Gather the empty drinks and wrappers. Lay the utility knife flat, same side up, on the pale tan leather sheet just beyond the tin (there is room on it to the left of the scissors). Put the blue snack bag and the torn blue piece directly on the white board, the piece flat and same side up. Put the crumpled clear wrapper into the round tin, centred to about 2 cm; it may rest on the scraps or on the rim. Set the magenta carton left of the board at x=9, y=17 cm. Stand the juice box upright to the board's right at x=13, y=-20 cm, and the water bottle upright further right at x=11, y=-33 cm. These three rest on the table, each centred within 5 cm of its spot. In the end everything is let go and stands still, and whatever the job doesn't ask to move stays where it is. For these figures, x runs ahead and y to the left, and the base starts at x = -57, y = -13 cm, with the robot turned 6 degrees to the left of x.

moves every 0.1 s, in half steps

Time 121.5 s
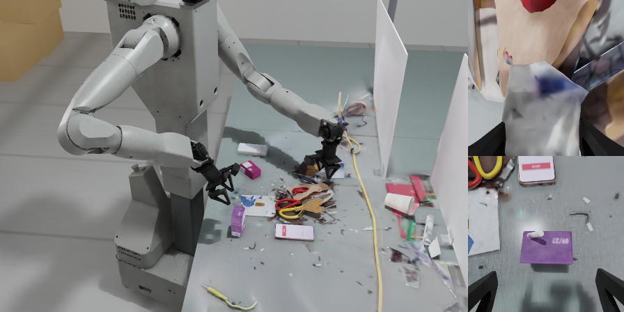C535 R499791604557581489482499402081e383698563 L598813667496600498460500592055e529753749 E500557

L435500485500488500490
L429502483500488500490
L425504479500490500490
L423506475501490502490e482514518
L419506471499490503490e486510518
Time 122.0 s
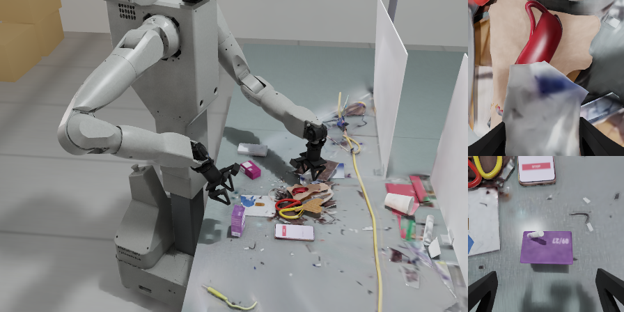C535 R499791604557581489482499402081e383698563 L580813662496600499451499587055e522758753 E500557

L428502475498490501490
L444496485499488498490
L434502483500488500490
L422506478500490500490e483512511
L417506471498490501490e486510509
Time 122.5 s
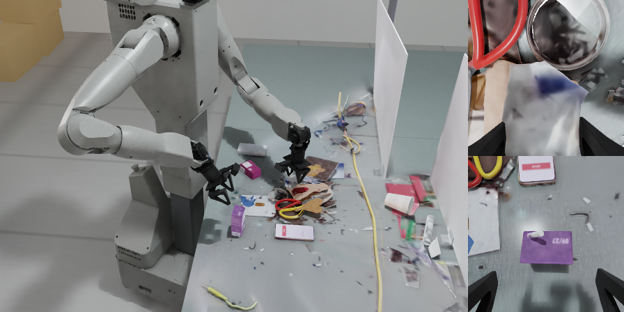C535 R499791604557581489482499402081e383698563 L563813658496600499442499582055e517760755 E500557

L423502475498490501490
L447498482499488498490
L449518483500492500490
L448530481e494506501
L460530486499496503490e504500505
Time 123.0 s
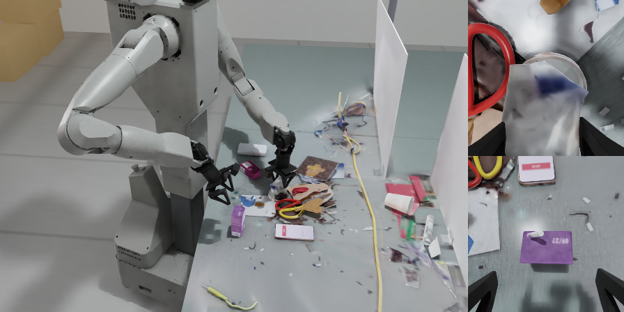C535 R499791604557581489482499402081e383698563 L548816653496600498437499578055e513762755 E500557

L485528496
L520522504
L515522504
L504520500
L502516499e518496505
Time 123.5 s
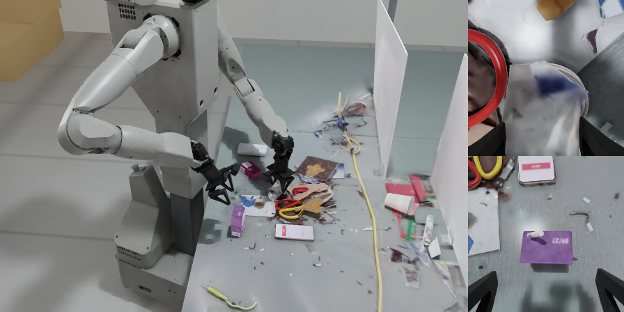C535 R499791604557581489482499402081e383698563 L549821653496600498436499577055e513762755 E500557

L499516498e521494506
L505516502
L517514503
L508512503
L502506499
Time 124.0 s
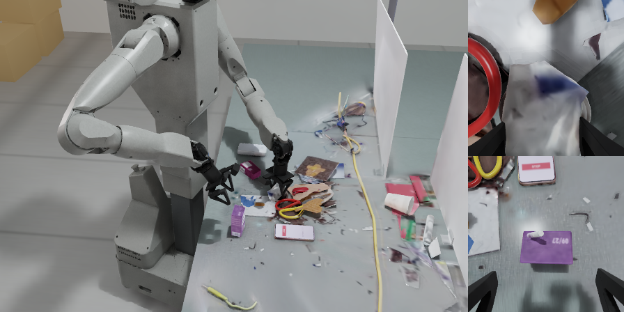C535 R499791604557581489482499402081e383698563 L549824653496600498436499577055e515761756 E500557

L502504499e510498502
Le510498502
L504502500
L506502499
hold
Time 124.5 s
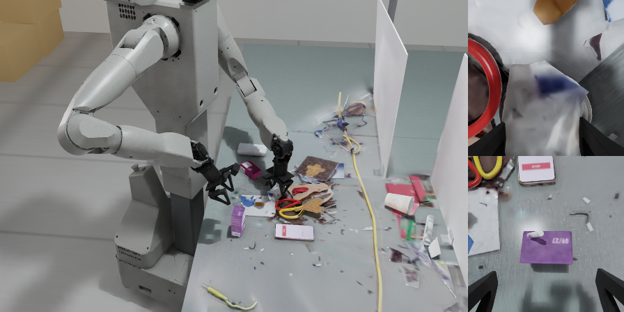C535 R499791604557581489482499402081e383698563 L549824653496600498436499577055e516761756 E500557

hold
hold
hold
hold
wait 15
L500502500500500500514
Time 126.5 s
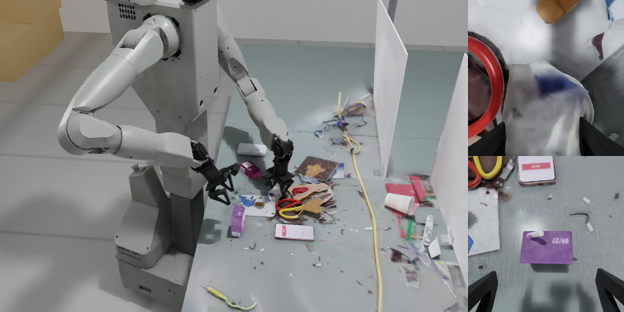C535 R499791604557581489482499402081e383698563 L549824653496600498436499577056e516761756 E500557

L500502500500500500509
L500502500500500500507
hold
hold
hold
R507498472499504498500 L501472502
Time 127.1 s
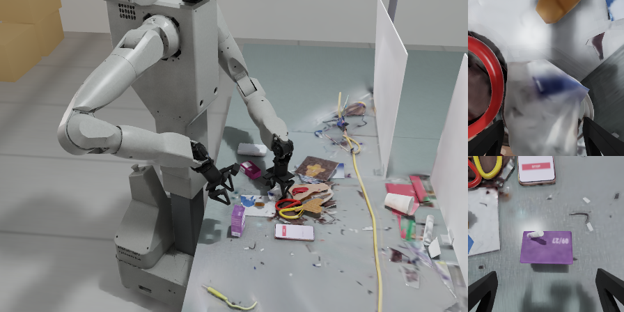C535 R499791604557581489481500402081e383697563 L549824653496600498436499577064e517760756 E500557

R511492446499510498500 L501444502
R509494449497508499500 L504452498
R510492444496508497500 L516460510e533484522
R514490438498510496500 L520464528499496498500e536480538
R515488430498512496500 L529460541499494498500
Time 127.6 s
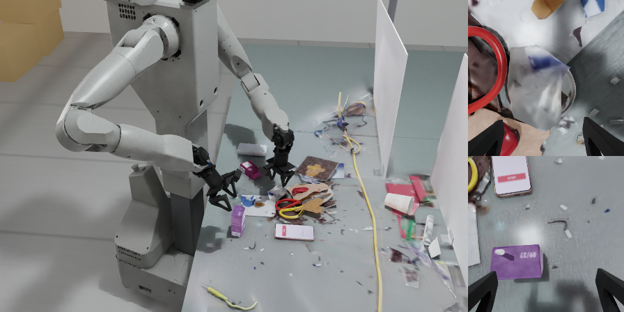C535 R502789591557581484473500404081e383694562 L550813656496600497435499576064e522757761 E500557

R518484418495512498500 L543474552498492496500
R517484421496512497500 L541492560497492499500
R515486426498512496500 L537504567499492498500e522478563
R514486424496512497496 L532510571500490500500e522476567
R514486424496512497500 L539506575502490499500
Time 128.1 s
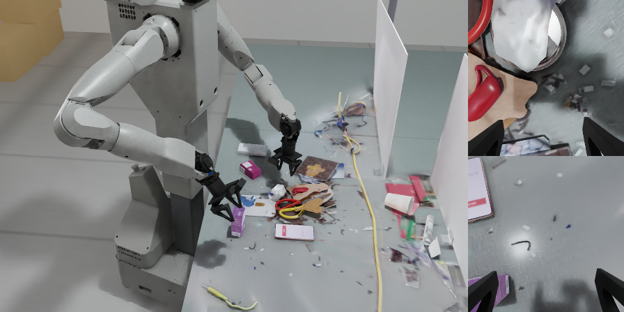C535 R505786573556579476463498407079e383689561 L559810670497600496429501571064e526752775 E500557

R517486425496512497500 L549496565498490496500
R516486423498512496500 L541500565497492499495
R517486425498512496500 L531506567498492501495
R514484424496512497500 L527510569501492502500e503480556
R517484425496512497500 L532508569500492500500e505476556
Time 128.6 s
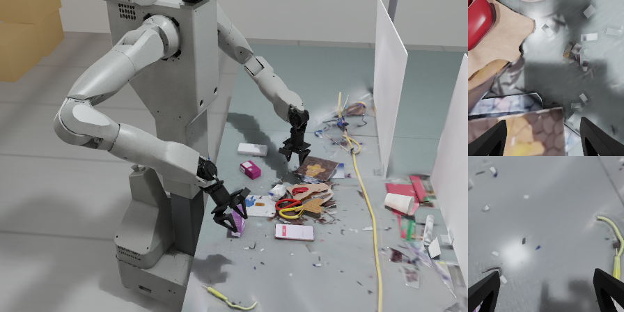C535 R508782555555577469453498412077e384687560 L569809685498600493424503565059e527748787 E500557

R517484425498512496500 L541502569499492498500
R517486425498512496500 L544498567499490498500
R516486428496512497500 L537504567498492501500
R516486428496512497500 L532508566498492501500
R518488431498512496500 L531508567500492500500
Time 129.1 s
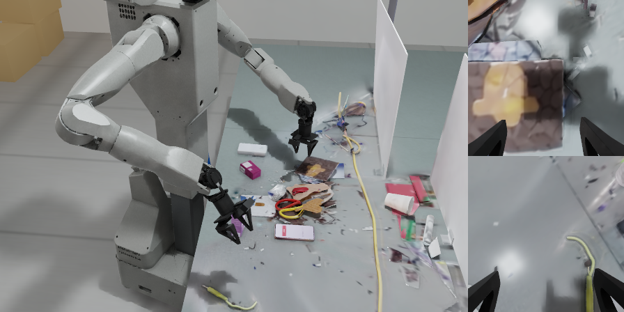C535 R511778537553575461444497417077e386688559 L580807700500600491419505558059e527742798 E500557

R517488429498512496495 L534506570500492500495
R519486429498512496495 L538506568499492498495
R519486430498512496500 L535506567500492500500
R520486432500512496500e512532503 L533508568500492500500
R519488430500512496500e513534505 L535506567498490501500
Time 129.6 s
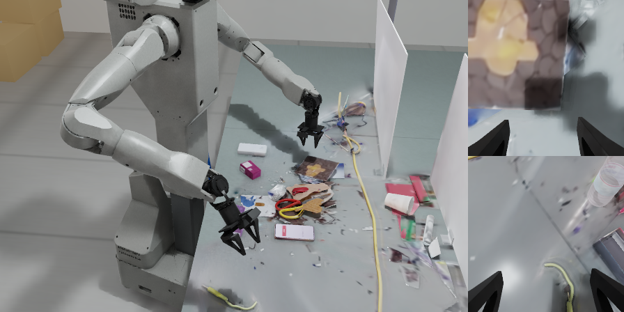C535 R516772518552572453435498424072e389692559 L590807715502599489414507551055e526738807 E500557

R512498434499512498500 L535506567498490501500
R503512438501510502500 L534506570500492500500
R516496437499510498500 L536506569500492500500
R522482431497512495500 L535506567498492501500
R524482426497512495500 L537506567497492499500
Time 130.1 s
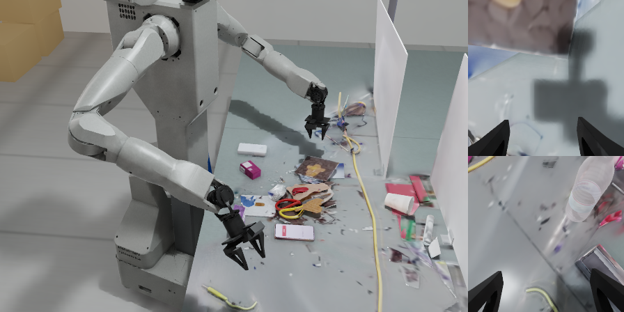C535 R518771502547571448428498431072e394698560 L600806730503599487411509544055e525733814 E500557

R520490428498512496500 L535506567500492500500
R519492430498512496500 L531508567500490500500
R521494434500512496500 L534506566500490500494
R522494431500512496500 L536504569498492501494
R521492430498512496500 L535504567498492501500
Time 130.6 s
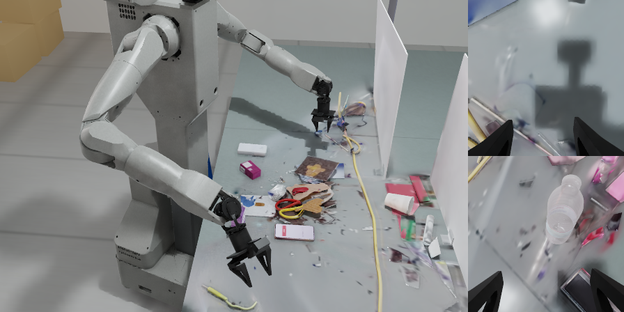C535 R520770484542569442420498440072e402705560 L610806746504599486407509536049e524729819 E500557

R524494430497512495500 L538504568499490498500
R524498430499512494500e555542509 L537506567499492498500
R523500433500512496500 L533506564498492501500
R523510442501510497500 L534504566498492501500
R526514447501506497500 L537502567498490501500
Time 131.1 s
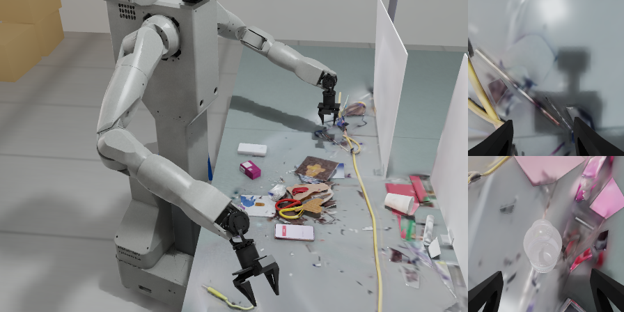C535 R524770466538567437415499448072e415712562 L619805761506599484405511529049e524725822 E500557

R526514449500506496500 L537504567499490498500
R519506471 L538506564499492498500
R514500493 L538506564497492499500
R511498504 L538506564498490501500
L541504562497490499500
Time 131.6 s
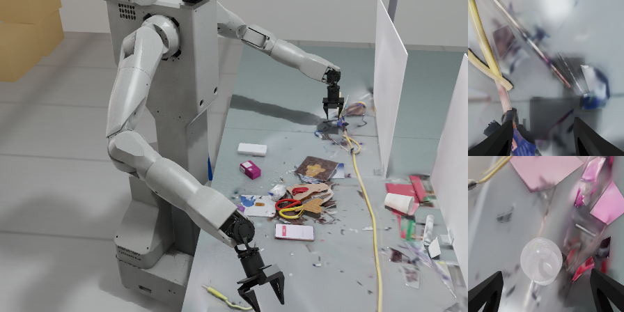C535 R526771461538567436413501450072e422714562 L628807777508598484403511520049e526724822 E500557

L543504561497492499500
L542508558497492499500
L540512559497490499500
L537514549495492498500
L532516542496492500500
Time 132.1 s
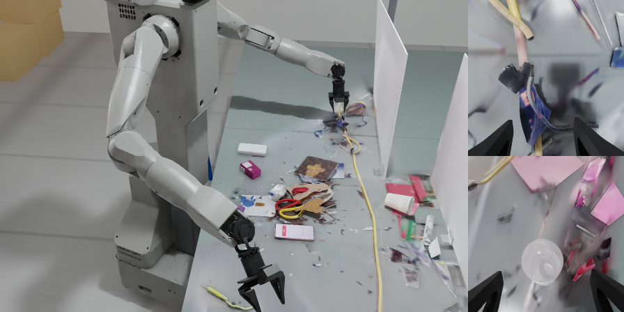C535 R527771461538566436414501450072e422714562 L638808793510598483402512513049e530723819 E500557

L523514529497494499500
L520512519
L516512514497498499500
L514512515
L510512511
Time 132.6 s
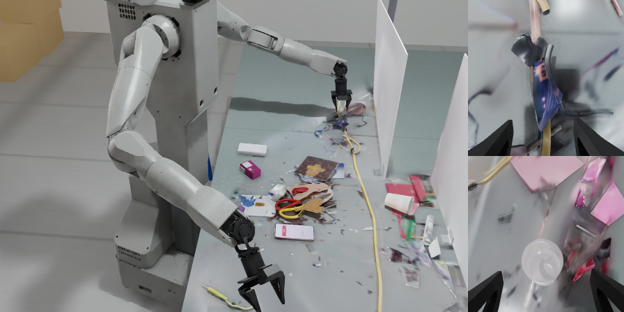C535 R527771461538566436414501450072e422714562 L643809800511598482401513509049e533724816 E500557

L508510507498498501500
L507510505
L506510504
L506510504
L506510504500500500500
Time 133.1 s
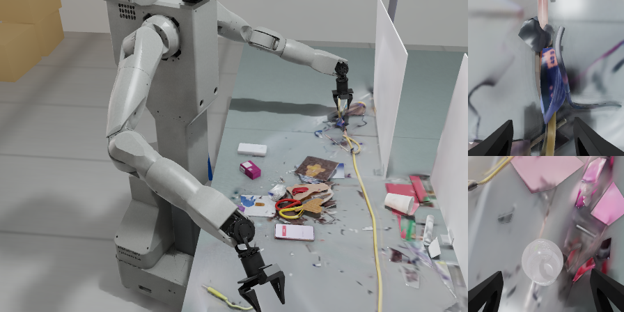C535 R527771461538566436414501450072e422714562 L645809803512598482401513507049e535724814 E500557

L504510498
L499510494
L498510492
L496510493
L498508492
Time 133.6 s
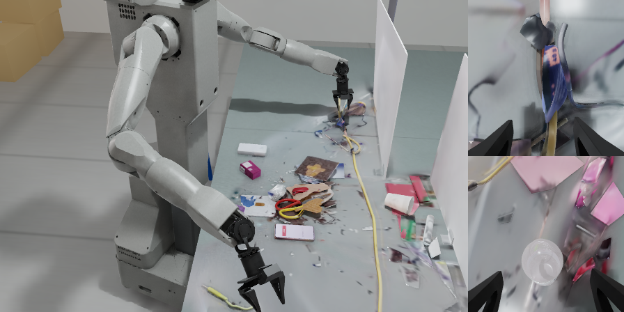C535 R527771461538566436414501450072e422714562 L645809803512598482401513507049e535724813 E500557

L498508496
L498506496
L499504498
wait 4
R512520492 L503524505500508500500
R525536483 L507546510500514500500
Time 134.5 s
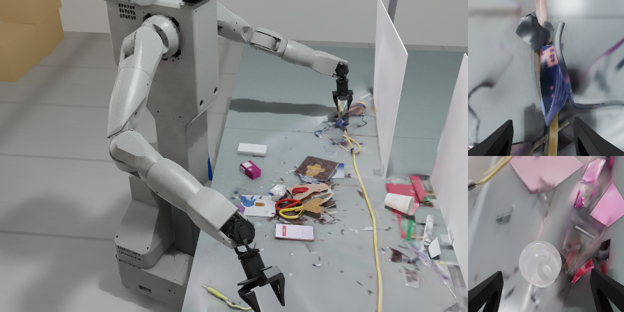C535 R527772459538566435414500450072e424715563 L645812805511598482401513511049e536725811 E500557

R528538484 L504558505498510501500
R530530492 L504556489
R522518489 L504542489
R512514483 L503530492
R510514484 L503522496
